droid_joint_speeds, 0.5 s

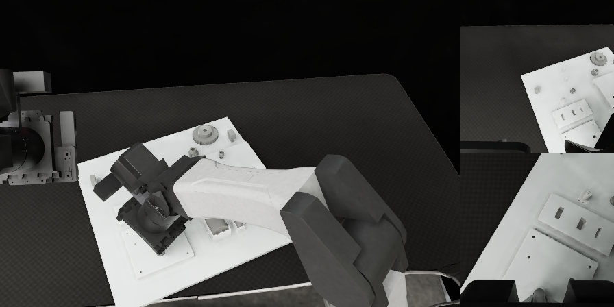R joints 49 118 89 -32 0 -1, 306 102 36, 31 36 -88, 76 -65 1, 13. L joints 1 73 71 -41 1 1, 341 255 213, 74 0 -68, -1 -100 0, 74. Camera -114 1 711, 69 -4 -72, -6 -100 0

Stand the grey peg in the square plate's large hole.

[0.00, 0.01, 0.03, -0.03, 0.02, 0.01, 0.55, 0.00, 0.00, 0.00, 0.00, 0.00, 0.00, 0.00]
